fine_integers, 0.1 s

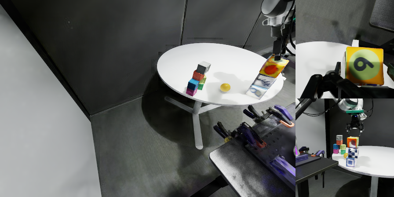R 372 -322 255, -42 -14 -90, -28 96 -2, 88. Camera 132 545 598, 65 -26 -71, -43 -90 -7
37202,-32201,25493,3715,-26619,1081,8820

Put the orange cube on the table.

37405,-31929,21482,3694,-26971,927,8820
